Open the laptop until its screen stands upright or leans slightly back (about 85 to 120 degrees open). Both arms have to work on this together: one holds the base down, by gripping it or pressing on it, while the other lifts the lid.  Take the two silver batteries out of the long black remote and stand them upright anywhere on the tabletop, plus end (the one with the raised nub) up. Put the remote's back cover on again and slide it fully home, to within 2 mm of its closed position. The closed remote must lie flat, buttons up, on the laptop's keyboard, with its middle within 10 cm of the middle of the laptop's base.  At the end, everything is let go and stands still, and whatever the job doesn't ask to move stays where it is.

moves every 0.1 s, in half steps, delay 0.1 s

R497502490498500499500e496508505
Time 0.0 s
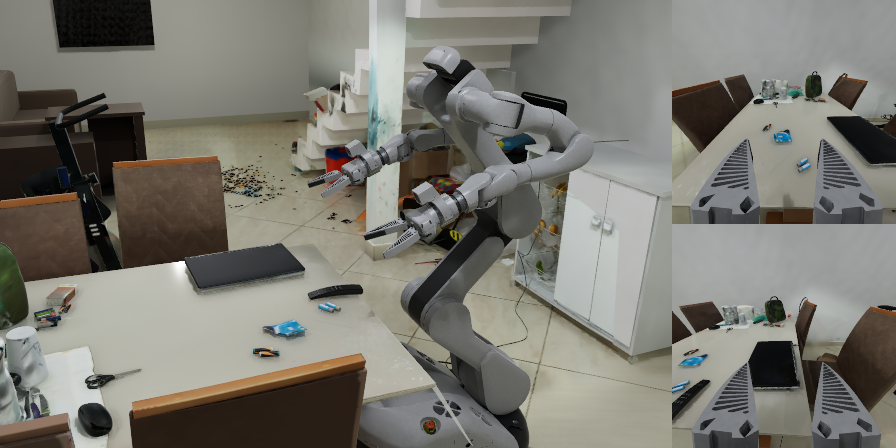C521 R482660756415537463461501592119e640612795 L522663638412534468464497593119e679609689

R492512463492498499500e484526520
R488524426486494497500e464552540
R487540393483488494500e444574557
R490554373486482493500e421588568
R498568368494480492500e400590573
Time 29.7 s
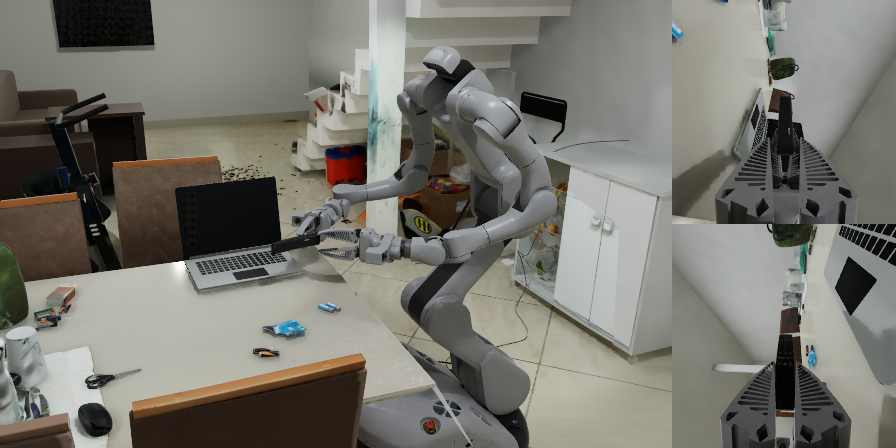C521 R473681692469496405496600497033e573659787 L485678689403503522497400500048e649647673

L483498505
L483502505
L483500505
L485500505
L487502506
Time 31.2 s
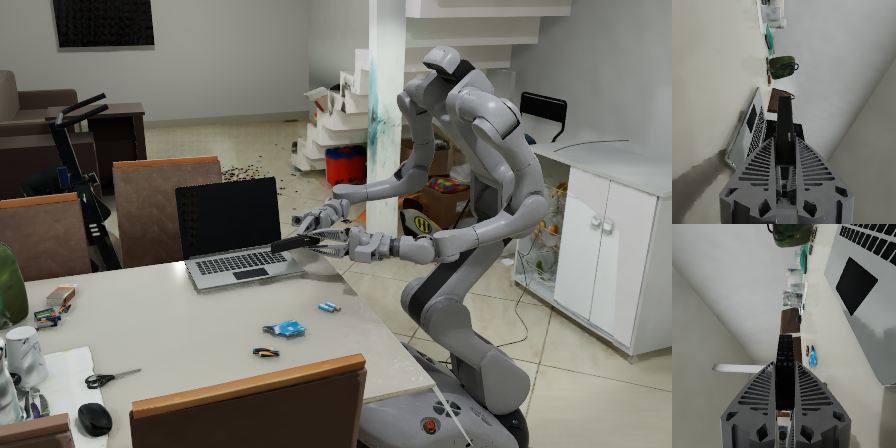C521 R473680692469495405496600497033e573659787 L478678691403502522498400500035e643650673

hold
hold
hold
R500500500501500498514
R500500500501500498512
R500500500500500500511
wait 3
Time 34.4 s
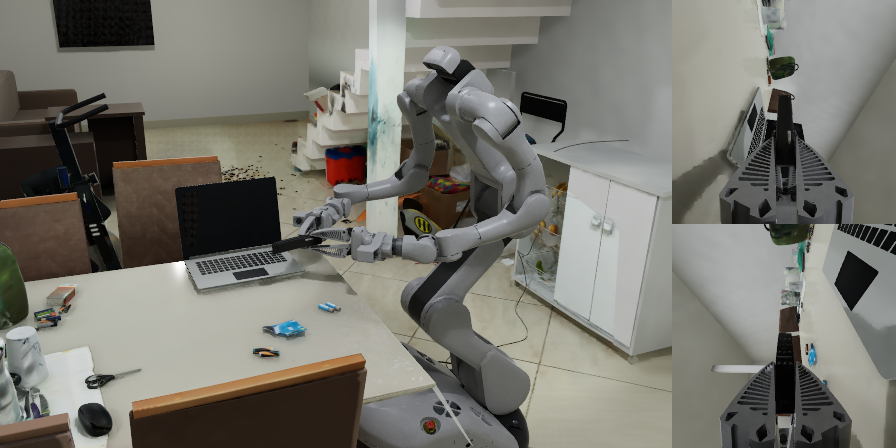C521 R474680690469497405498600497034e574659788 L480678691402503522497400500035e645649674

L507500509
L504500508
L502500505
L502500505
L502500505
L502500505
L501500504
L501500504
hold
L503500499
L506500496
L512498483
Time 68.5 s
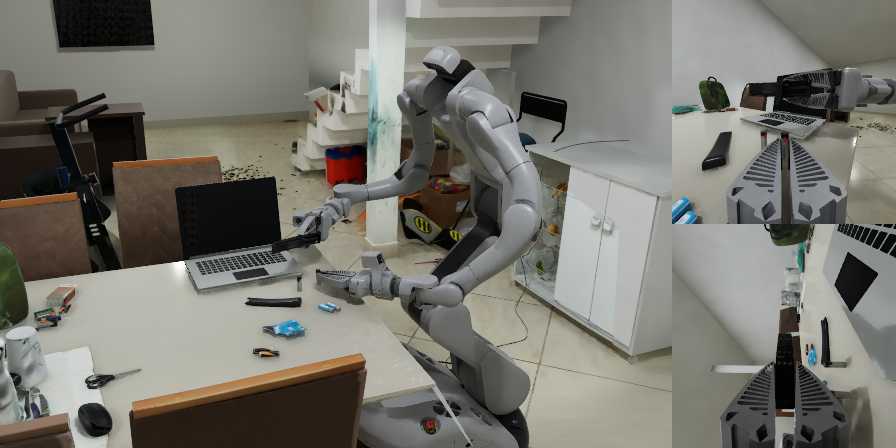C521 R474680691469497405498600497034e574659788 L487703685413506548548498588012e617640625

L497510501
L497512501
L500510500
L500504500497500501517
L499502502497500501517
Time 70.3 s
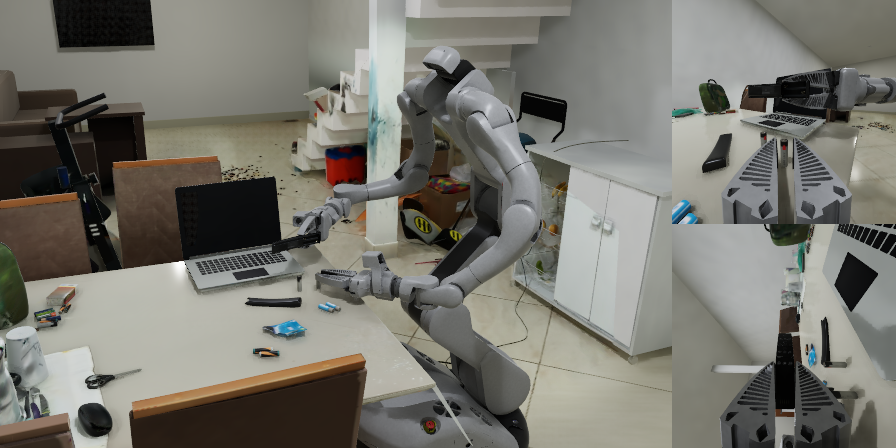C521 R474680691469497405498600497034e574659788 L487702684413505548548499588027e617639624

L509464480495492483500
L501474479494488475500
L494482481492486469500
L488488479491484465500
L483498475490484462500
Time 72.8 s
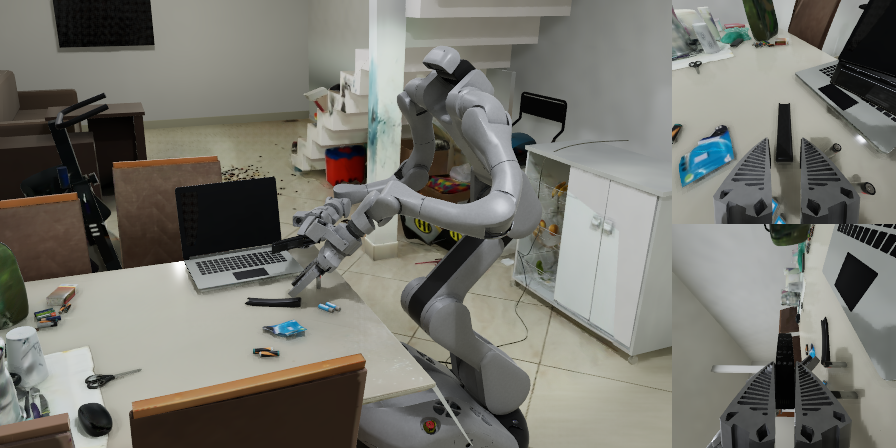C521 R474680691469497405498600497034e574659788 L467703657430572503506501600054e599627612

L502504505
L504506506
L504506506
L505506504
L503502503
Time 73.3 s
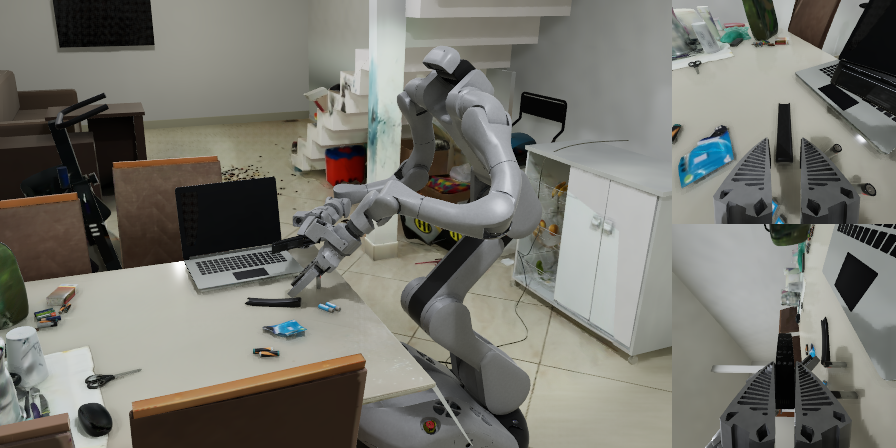C521 R474680691469497405498600497034e574659788 L467704657431572504506501600054e598627612

L503502503
hold
hold
L498506499
L496512499
L488520498
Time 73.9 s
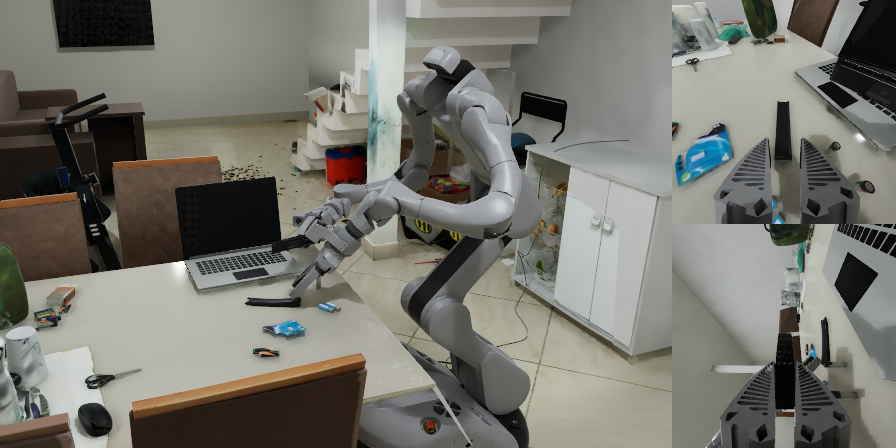C521 R474680691469497405498600497034e574659788 L467705658431573504507501600054e598627612

L480524497
L480522497
L482518498
L488512498
L490506499
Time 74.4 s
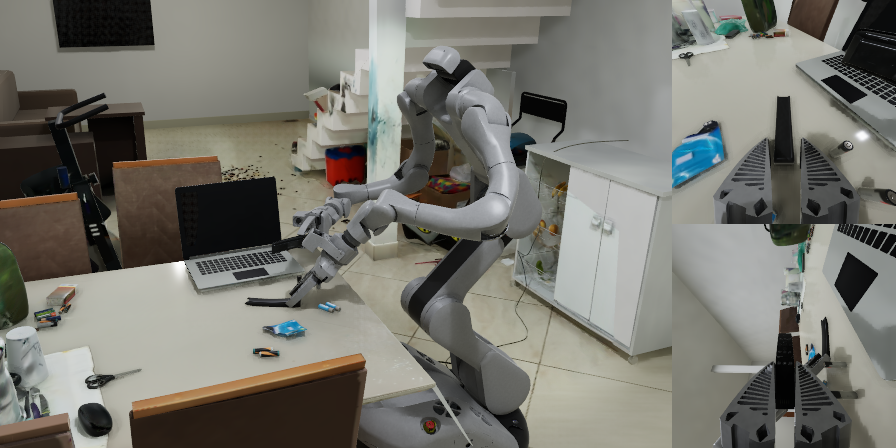C521 R474680691469497405498600497034e574659788 L465712658432573504507501600054e596629614

L492500497501500503460
L494496498501500503460
L495496496499500502464
L495496496499498502466
L495496496499498502466
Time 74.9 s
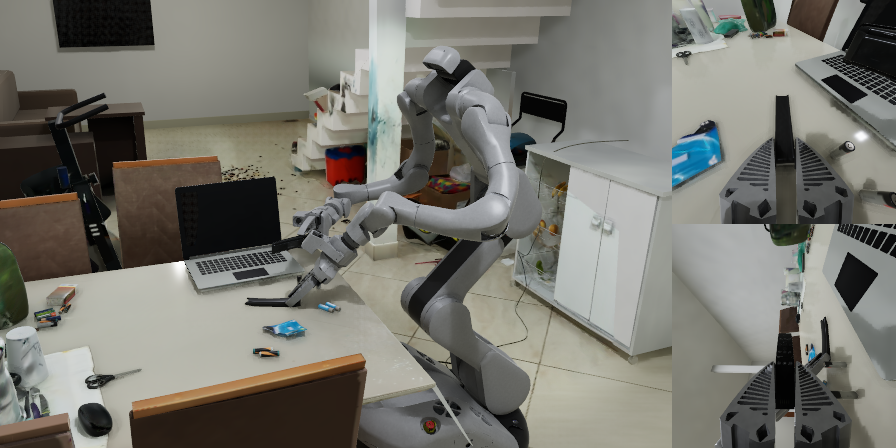C521 R474680691469497405498600497034e574659788 L465712658432573505507500600035e596629614

L496496499500500500466
L499490497
L499482497
L503470503504500501490
L503458503506498502490
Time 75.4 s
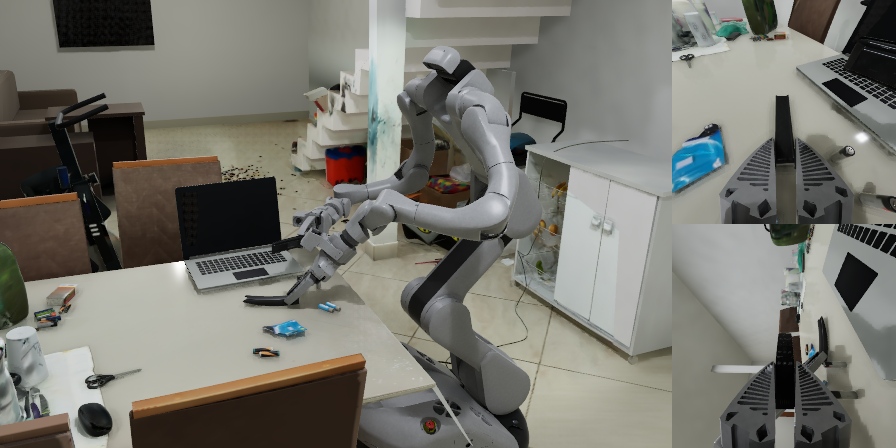C521 R474680691469497405498600497034e574659788 L464710657431572504507500600035e595629614

L509462505516494502490
L513466511526492505490
L514472514533490508490
L517476517538488507490e559508508
L520480516538488507490e559514514
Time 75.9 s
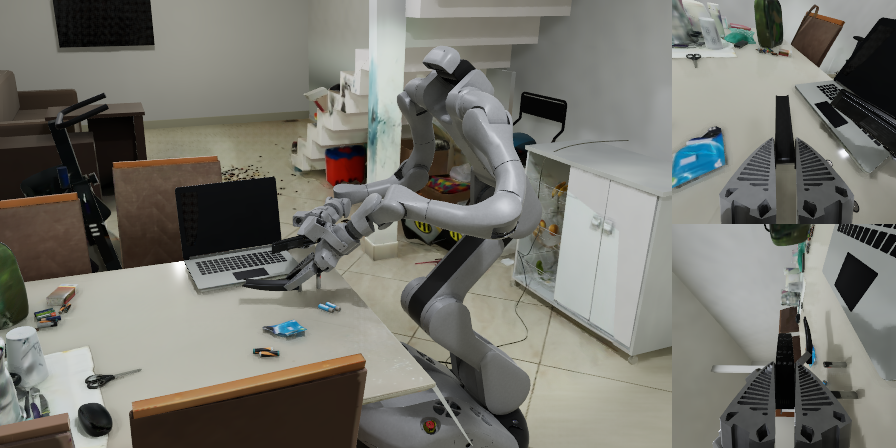C521 R474680691469497405498600497034e574659788 L464698658427567512501483599035e603627612

L523484525540488506490
L522484527540488506490
L523484525538488507490
L523486525538488507490
L525484526540486508490
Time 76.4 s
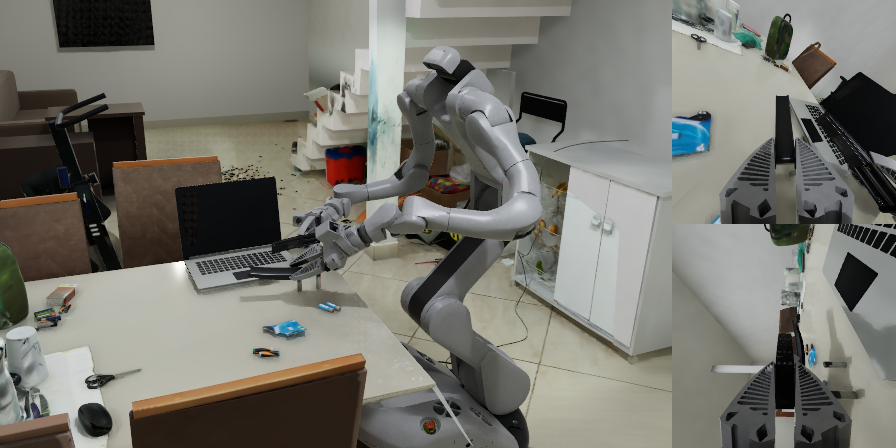C521 R474680691469497405498600497034e574659788 L467689661419553525493449586035e618630616

L525484526540486508490
L528486529540488508490
L527486531540488508490
L528488529542486508490
L530490530542486508490
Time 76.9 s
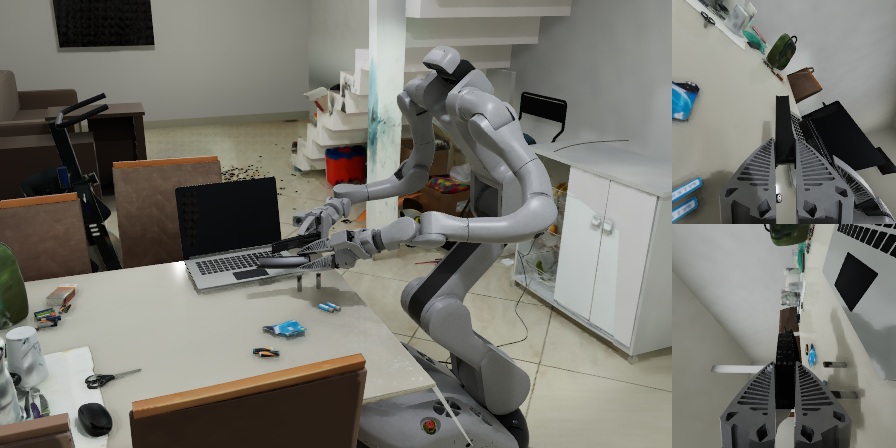C521 R474680691469497405498600497034e574659788 L472683667412536531491423563035e631634624

L530490530540486508490
L530490530540486508490
L532490530540486508490
L534494535540486506490e544522568
L536496536540486506490e542520572
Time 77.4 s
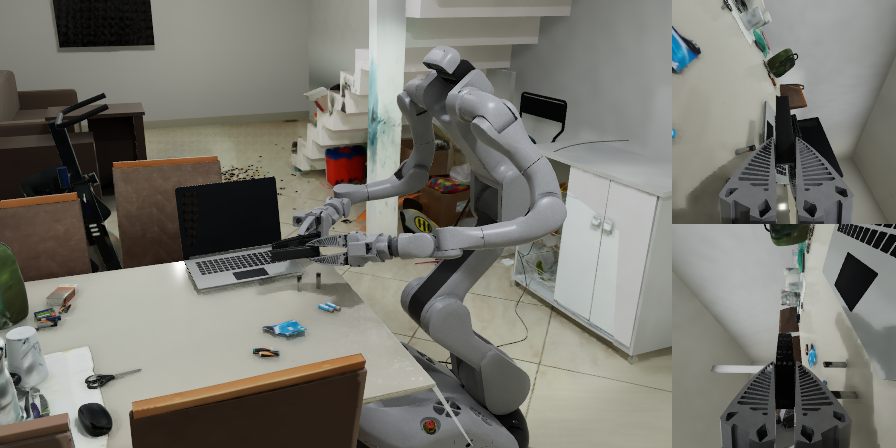C521 R474680691469497405498600497034e574659788 L479679674406518530493406533035e641639636

L524498523526490505490
L519500519522492504490
L518496521524492504490
L519498524524492504490
L512498519518494504490
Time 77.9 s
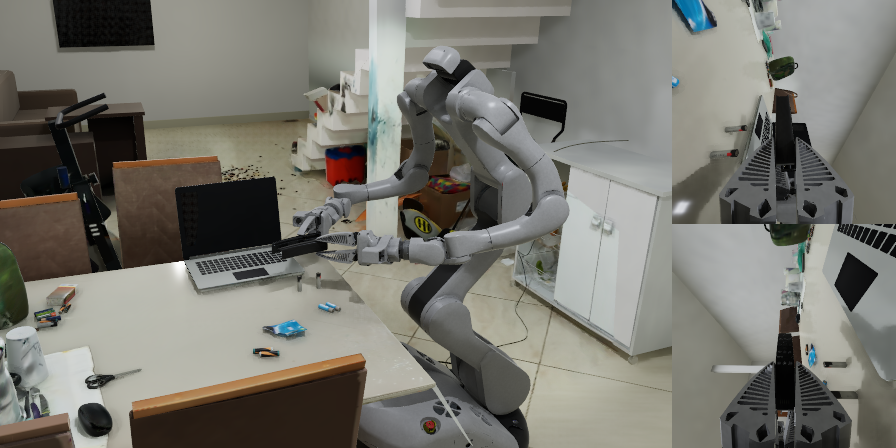C521 R474680691469497405498600497034e574659788 L485677680404507526496401510035e647642648

L505500517512496502490
L501500515508496501490
L500500513508496501490
L500500511506498500490
L499500510
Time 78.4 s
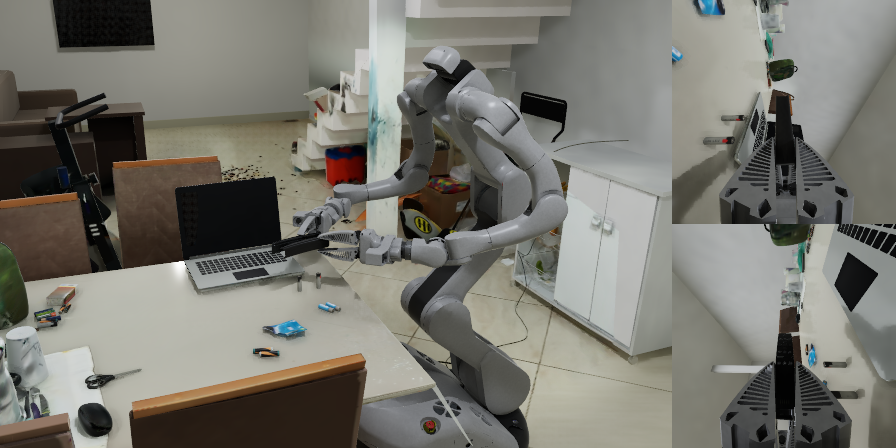C521 R474680691469497405498600497034e574659788 L486677684403503523498400502035e648643653

L497500509
L494500511
L495500507
L497500501
L497500501
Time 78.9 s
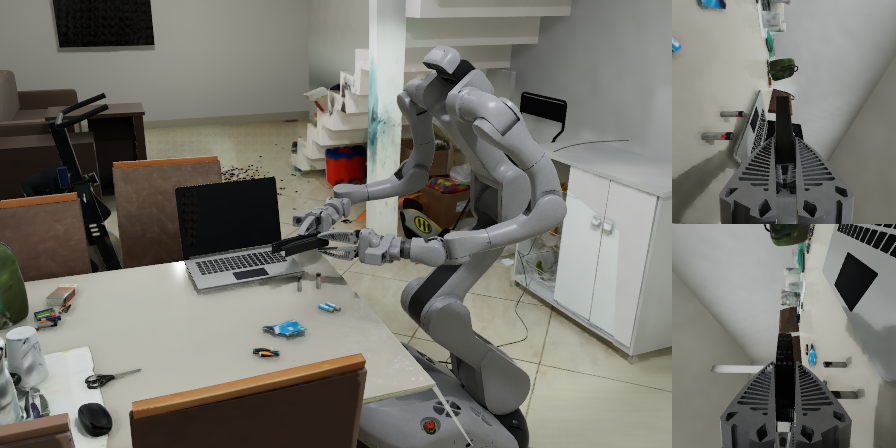C521 R474680691469497405498600497034e574659788 L485677686403503523497400500035e648644654

hold
L494500506499502504490
L491500514498504506490
L486498521498504506490
L482498528
L484498522
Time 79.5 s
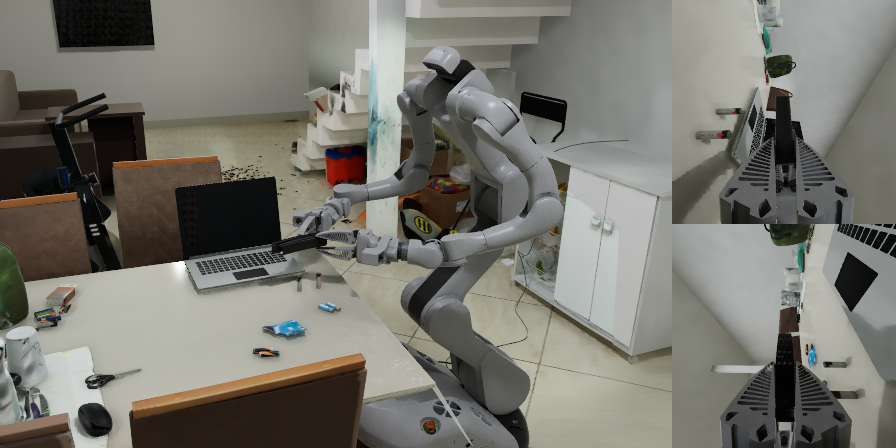C521 R474680691469497405498600497034e574659788 L484678688403501525500400502034e646645654

L486498514
L490500511500502500490
L492498512
R505500498 L493498508
R504500499 L492498506
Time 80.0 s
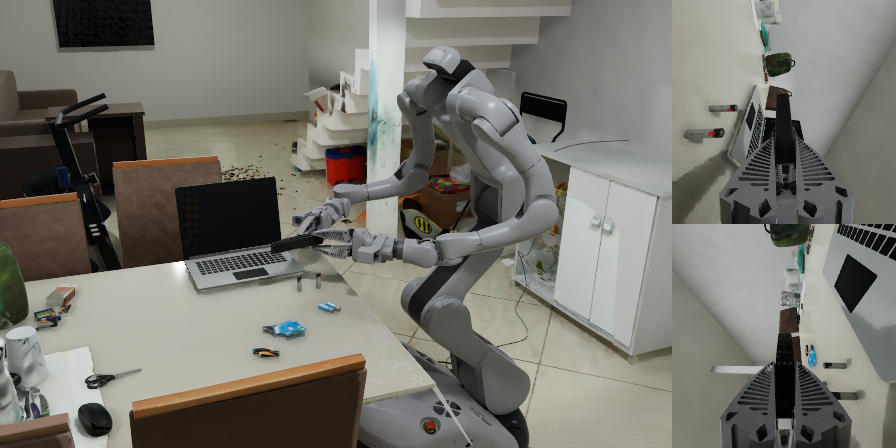C521 R473680691468497405498600497034e574659788 L481677692403500525501400502034e643647655

L491498501
L490498499
L491498497
L491498497
L491500497
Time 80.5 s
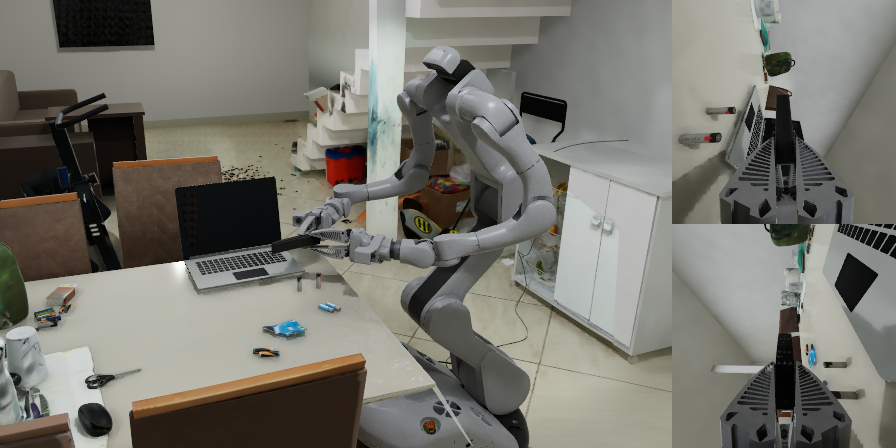C521 R473680691468497405497600497034e574659788 L479677691403500526501400502034e641648654

L491500495
R505502498 L493498495
R505502498 L496498494
R508500496 L496498494
R508500496 L496498494
R508500496 L498498495
R508500496 L498498495
R508500496 L498498495
R508500496 L498498495
R508500496 L498498495
R508500496 L498498495
R508500496 L498498495
R508500496 L498498495
R508500496 L498498495
R508500496 L498498495500498500516
R508502496 L498498495500498500516
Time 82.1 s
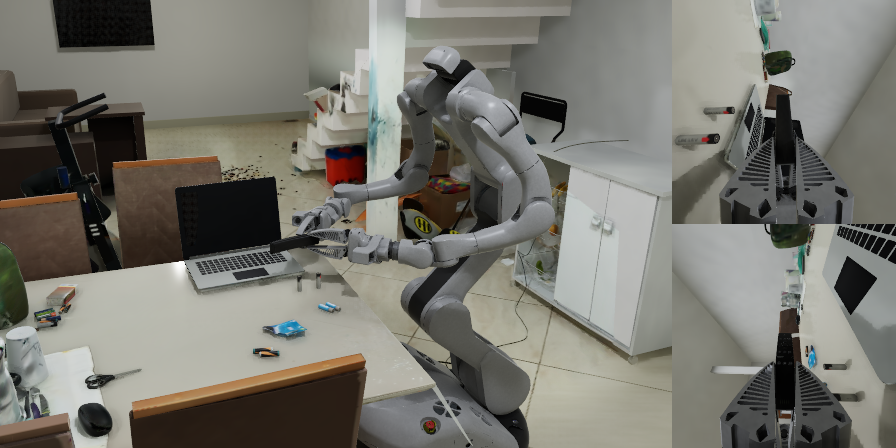C521 R473680691468497405497600498034e574659788 L478677691404500526501400502035e640648654

R508502496 L498500495500498500515
L499500497
hold
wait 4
L510500497
L519500494
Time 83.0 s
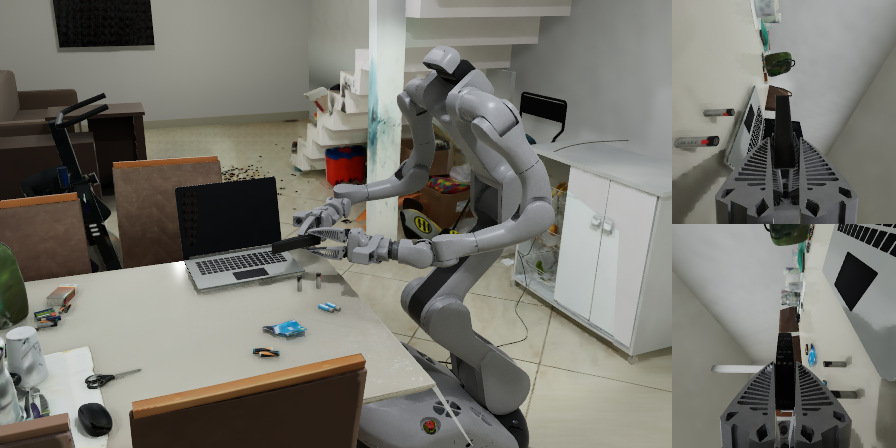C521 R474680690469497405498600497034e574659788 L478677690403500526501400502048e640649654

L540500489
L558498485
R494500504504500501490 L569494484
R491502507509500505490 L572488483
R488498509509500505490e493498519 L556490490
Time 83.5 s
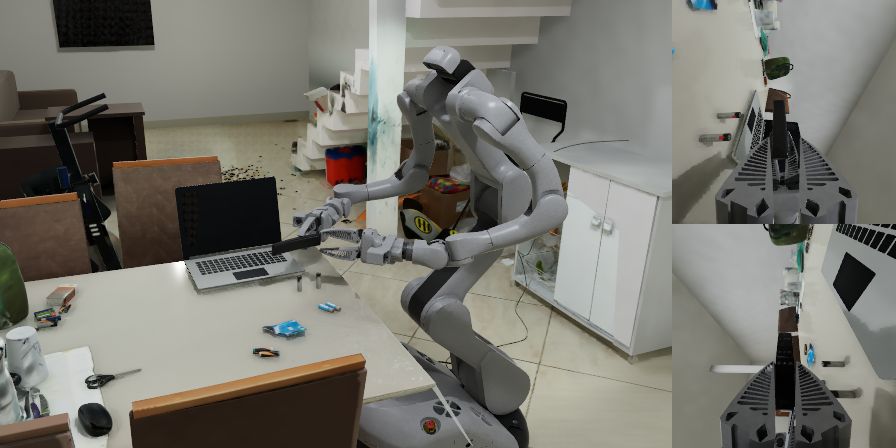C521 R474681691469498405497600499034e574659788 L489675685403499524501400503048e649642652

R481500517516500510490e491498525 L556488492
R476504519523500512490 L562480486
R476502519521502512490 L556482490
R473500522524502515490 L547488498
R467504527531502520490 L542488496
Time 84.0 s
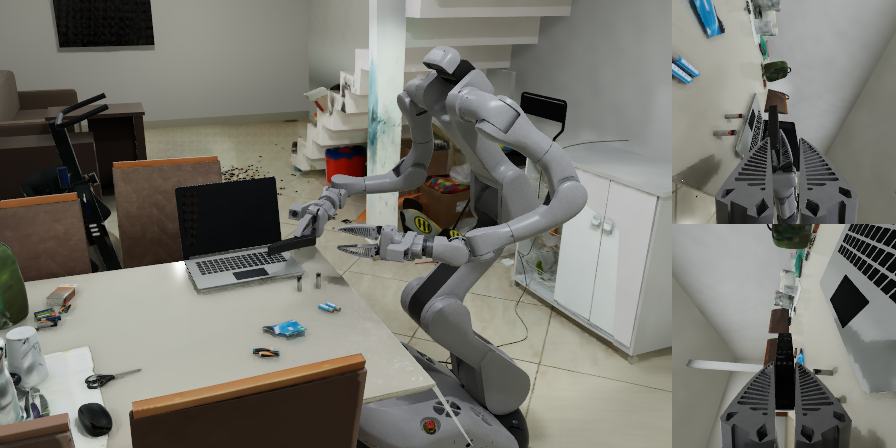C521 R470682694468511406489598515034e572659792 L502671679403500524501400503048e660632650

R461506531535502521490 L527494501
R461504531535502521490 L512500508
R462504529532500522490 L504500508
R464504530532500522490 L504498508
R464506530535502521490 L504498508
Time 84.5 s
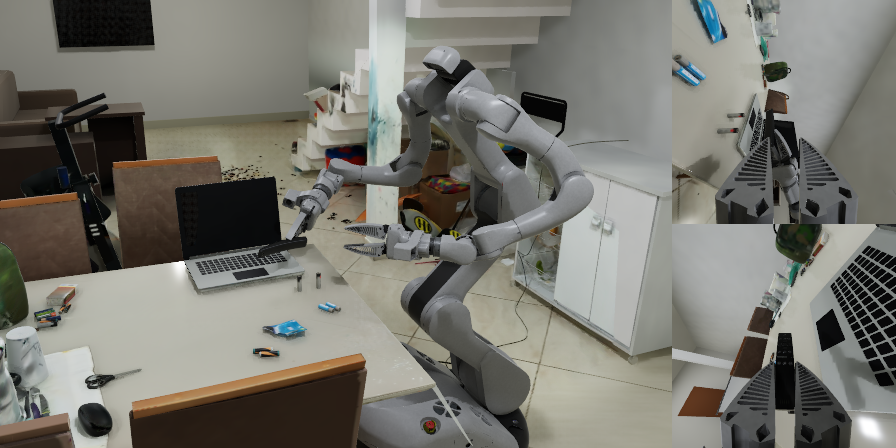C521 R462686701464532413474586543034e569658796 L505670678403500525501400503048e663629649

R465504528535502521490 L504498508
R468506525535500521490 L501500504
R470508525535500521490
R470510525533500520490
R469510527533500520490
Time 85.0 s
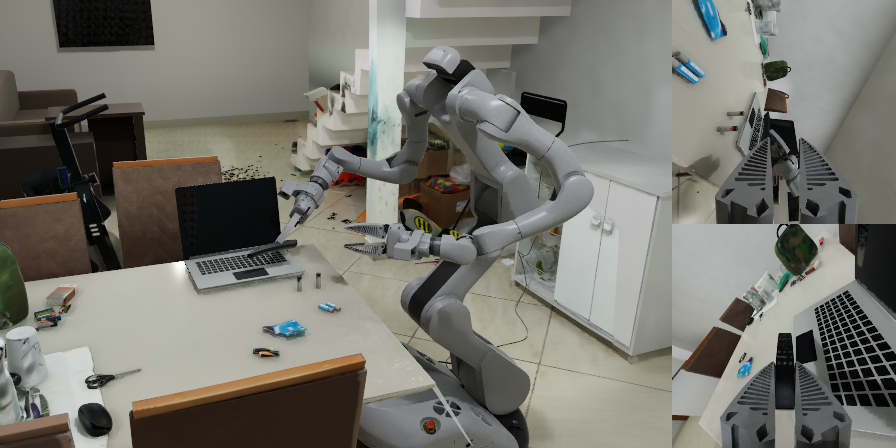C521 R454690709455551426461563567034e565657799 L506670679403500525501400502048e663629649

R468512529535500521490e480494521
R469510527535500521490e478492520
R463512532534500523490
R463512533534500523490
R464514536533502520490
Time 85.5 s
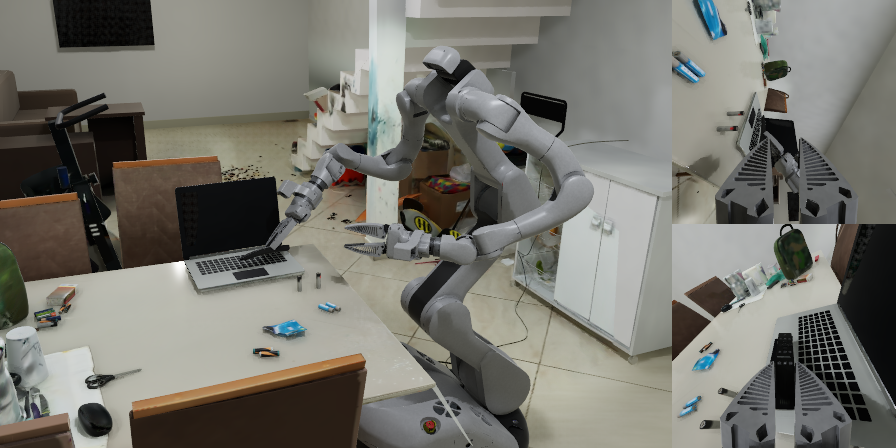C521 R447696717445563444453532582034e561656803 L506670679403500525501400502048e662629649

R465512532528502518490
R473508522521500514490
R478508520516500510490
R479510518514502509490
R481508517512502508490
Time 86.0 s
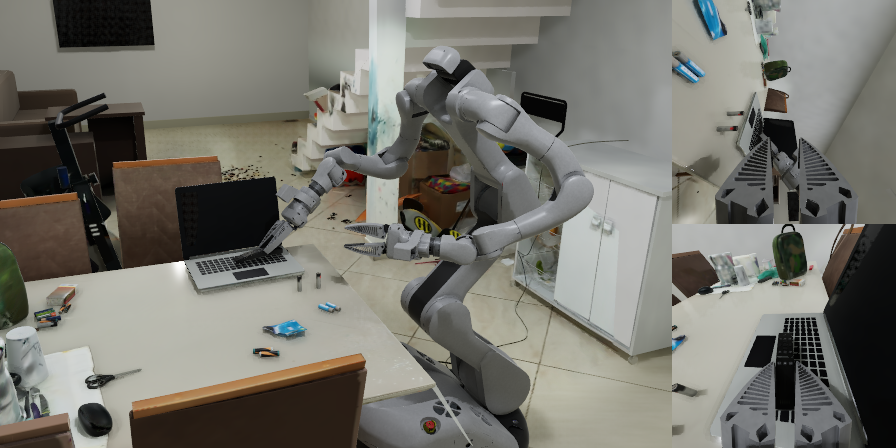C521 R441700723438566458451509587034e559655805 L506670679403500525501400502048e662629649

R485504514510500508490
R485502512507500505490
R489504507
R492504506503502503490
R493506502
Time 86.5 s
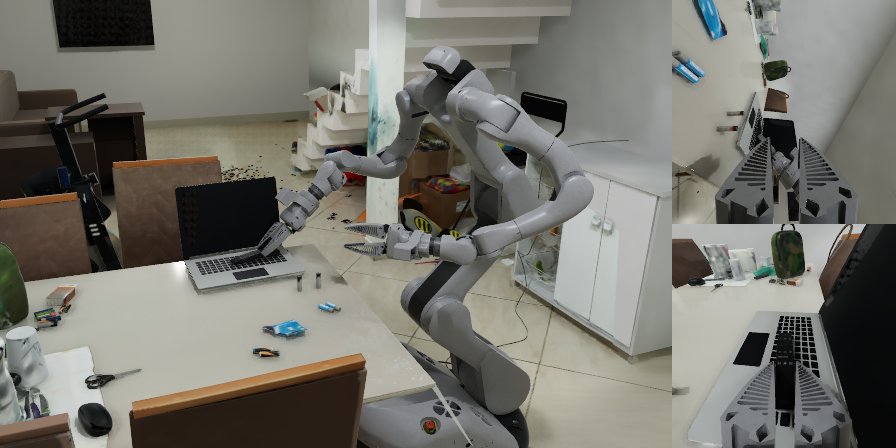C521 R439703725435566462451502587034e558655806 L506670679403500525501400502048e662629649

R494506504
R494504504
R497502503
hold
hold
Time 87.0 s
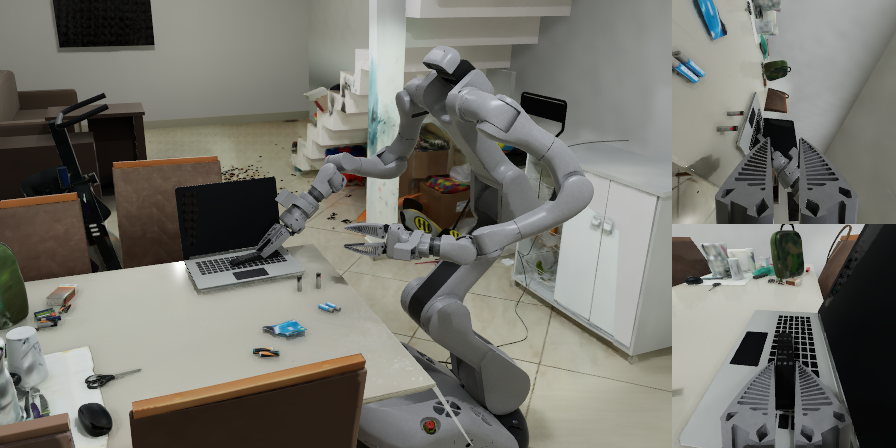C521 R438704726434566463451501587034e558655806 L506670679403500525501400502048e662629649

hold
hold
R497500501502500501520
R500500500502500501520
R497498501500500500519
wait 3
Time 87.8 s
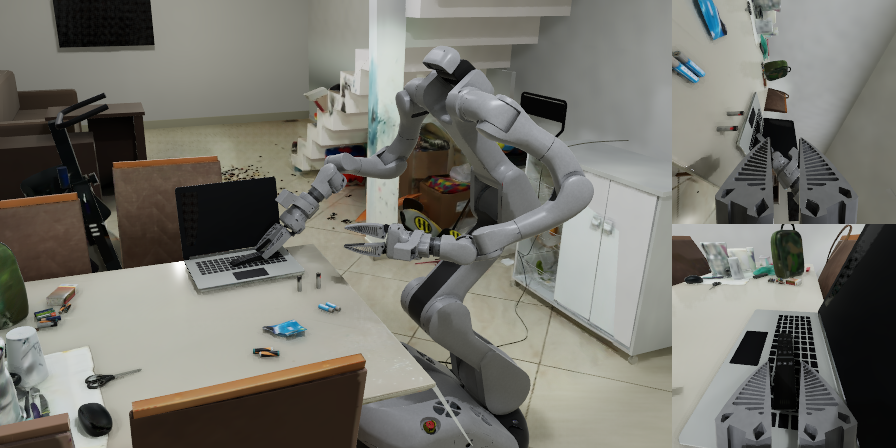C521 R438704726434566463451500587052e558655806 L506670679403500525501400502048e662629649

hold
R504492501
R508482503
R519460507
R530444513
R541434515
R549432517
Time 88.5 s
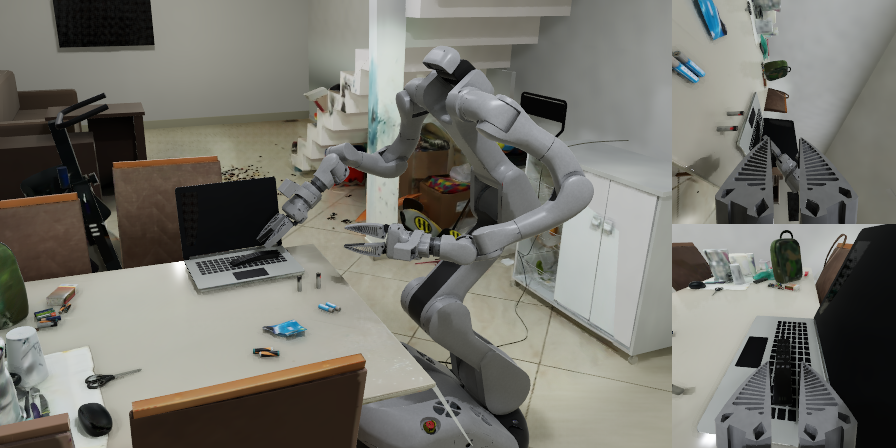C521 R441694728434565463451500587052e559654806 L506670679403500525501400502048e662629649

R542450513
R531468509e501492522
R518486504e496490524
R502494507
hold
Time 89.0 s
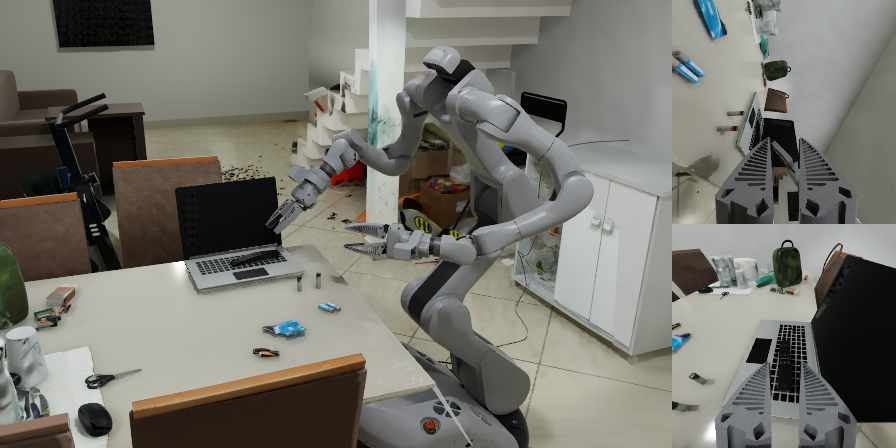C521 R448685731434566463451500587052e560654808 L506670679403500525501400502048e662629649

hold
hold
hold
hold
hold
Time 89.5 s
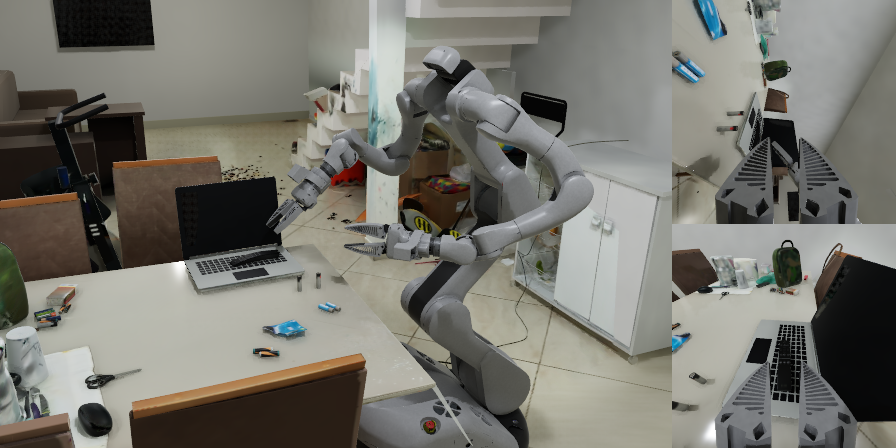C521 R448685731434566463451500587052e560654809 L506670679403500525501400502048e662629649

hold
hold
hold
hold
hold
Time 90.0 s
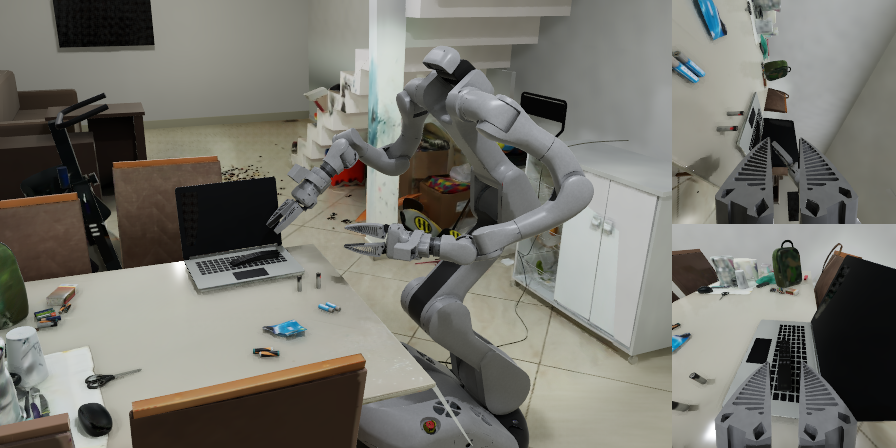C521 R448685731434566463451500587052e560654809 L506670679403500525501400502048e662629649

hold
hold
hold
hold
hold
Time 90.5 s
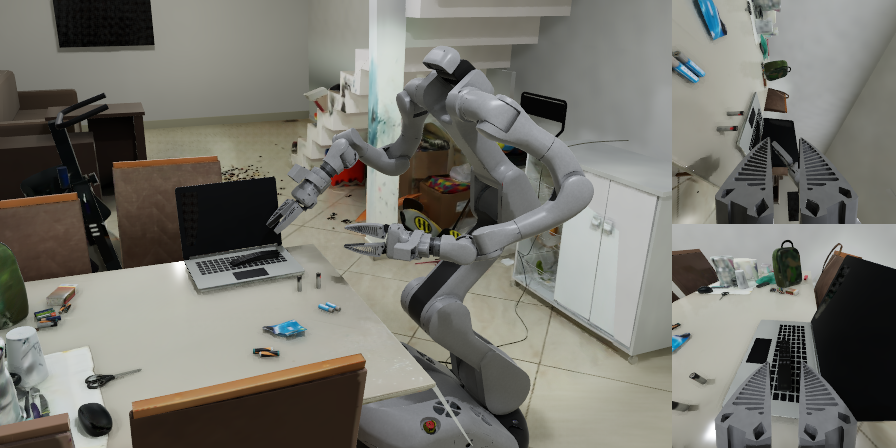C521 R448685731434566463451500587052e560654809 L506670679403500525501400502048e662629649

done
